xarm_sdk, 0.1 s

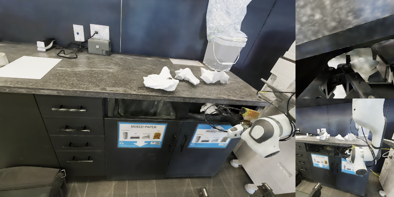R 689 -198 -102, 98 19 2, 19 -93 -31, 48. Camera 28 382 368, 82 -15 -55, -10 -99 13
arm.set_servo_cartesian([689.1, -197.7, -102.0, -85.5, -71.7, -83.1])
arm.set_gripper_position(460)

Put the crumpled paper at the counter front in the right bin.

arm.set_servo_cartesian([717.5, -211.8, -108.5, -82.6, -71.6, -88.8])
arm.set_gripper_position(88)
